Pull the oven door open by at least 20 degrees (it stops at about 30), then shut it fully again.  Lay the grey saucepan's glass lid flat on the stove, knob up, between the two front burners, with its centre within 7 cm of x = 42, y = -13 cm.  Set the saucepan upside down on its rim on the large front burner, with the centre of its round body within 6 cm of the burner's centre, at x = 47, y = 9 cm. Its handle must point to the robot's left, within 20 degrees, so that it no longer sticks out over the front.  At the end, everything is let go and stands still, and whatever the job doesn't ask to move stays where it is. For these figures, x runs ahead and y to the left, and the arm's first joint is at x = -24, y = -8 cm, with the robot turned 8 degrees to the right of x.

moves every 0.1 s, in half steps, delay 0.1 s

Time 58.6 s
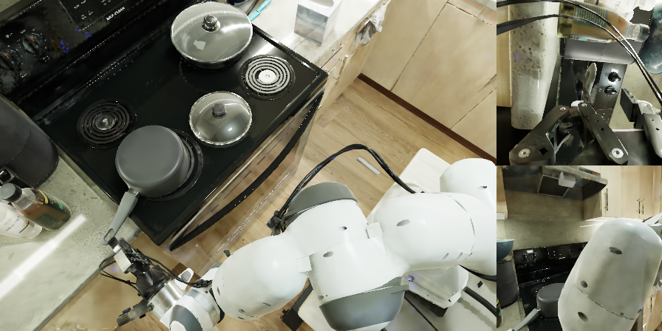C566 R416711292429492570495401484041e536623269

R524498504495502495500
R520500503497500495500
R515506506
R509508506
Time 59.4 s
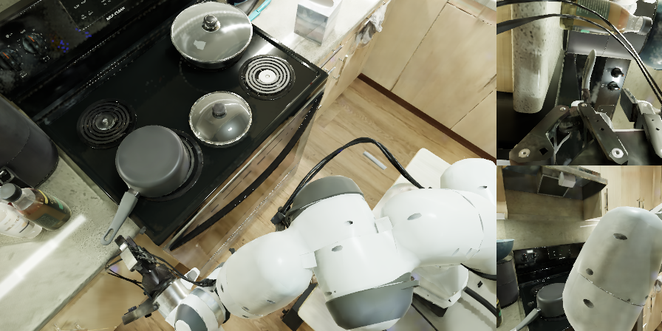C566 R420711292429495571492401486041e537619270

R493502496
R493502496
R493502496
R492502498
R492502498
R492502498
R494502499
R496502501
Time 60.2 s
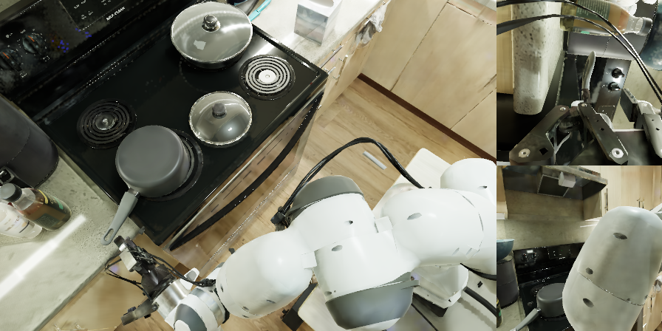C566 R419711292429496570492401486041e537619270

R496504501
R498504501
R498504501
hold
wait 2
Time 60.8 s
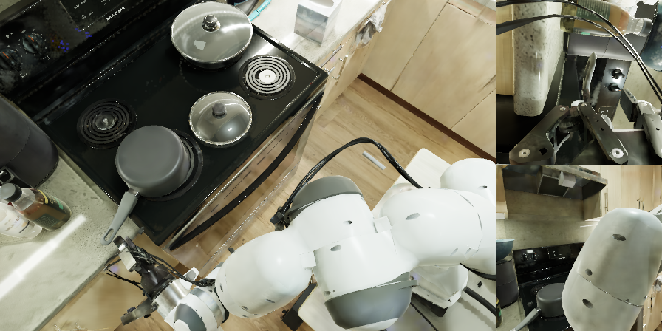C566 R419711292429496570492401486041e537620270

hold
hold
hold
hold
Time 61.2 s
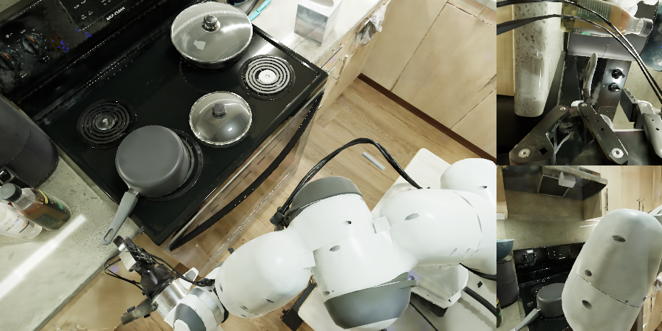C566 R419711292429496570492401486041e537620270

hold
hold
hold
hold
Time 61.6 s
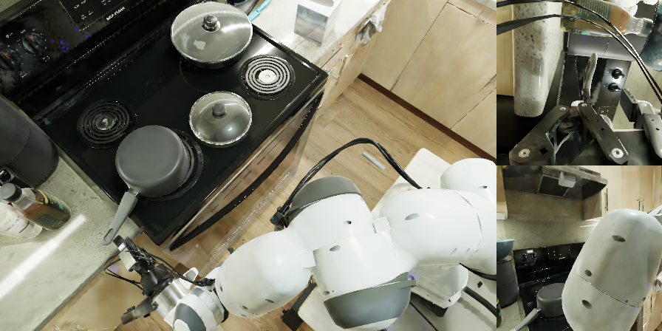C566 R419711292429496570492401486041e537620270

hold
hold
hold
hold
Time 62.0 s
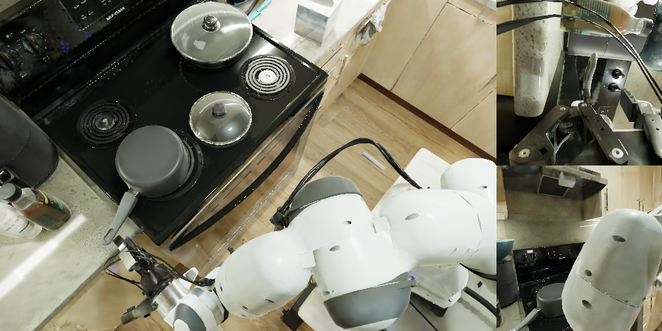C566 R419711292429496570492401486041e537620270

done
